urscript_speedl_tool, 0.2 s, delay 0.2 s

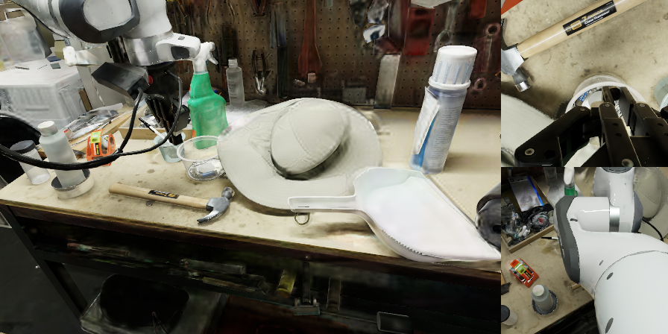R -191 315 599, 1 100 2, -70 0 71, 14. Camera 437, -5 56 83, 100 8 0

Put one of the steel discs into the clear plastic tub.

speedl(in_tool([-0.039, 0.023, 0.175, 0.02, 0.02, 0.90]), a=5)
rq_move(255)
